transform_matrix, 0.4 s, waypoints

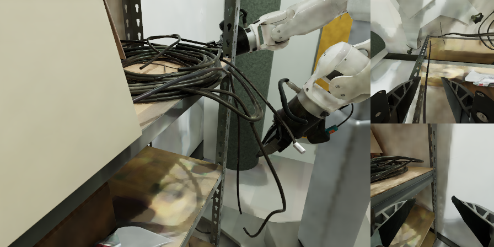R 362 -230 -34, 96 1 -29, -1 -100 -4, 78. L 237 45 -187, 46 -31 -83, 47 88 -7, 46. Camera 471 585 170, -8 -88 -46, -100 9 -1
right matrix: 0.287 -0.006 0.958 0.362 -0.040 -0.999 0.005 -0.230 0.957 -0.040 -0.287 -0.034; gripper: 0.078
left matrix: -0.752 0.473 0.459 0.237 0.363 0.878 -0.311 0.045 -0.551 -0.067 -0.832 -0.187; gripper: 0.046

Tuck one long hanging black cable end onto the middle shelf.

left matrix: -0.732 0.508 0.453 0.244 0.402 0.860 -0.314 0.034 -0.549 -0.048 -0.834 -0.195
